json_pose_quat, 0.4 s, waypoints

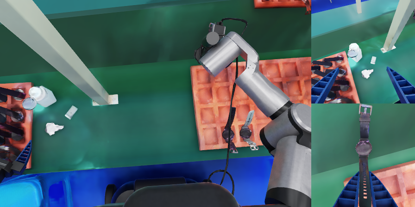R 519 -231 69, 33 -8 -94, -25 -97 -1, 18. L 251 418 240, 77 -30 -56, -37 -93 -2, 102. Camera 182 -4 1040, 18 -1 -98, -8 -100 0
{"right": {"position": [0.519, -0.231, 0.069], "rotation": [0.018, 0.977, -0.127, 0.170], "gripper": 0.018}, "left": {"position": [0.251, 0.418, 0.240], "rotation": [0.083, 0.865, -0.172, 0.463], "gripper": 0.102}}

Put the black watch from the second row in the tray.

{"right": {"position": [0.508, -0.228, 0.069], "rotation": [0.023, 0.977, -0.125, 0.170], "gripper": 0.000}}
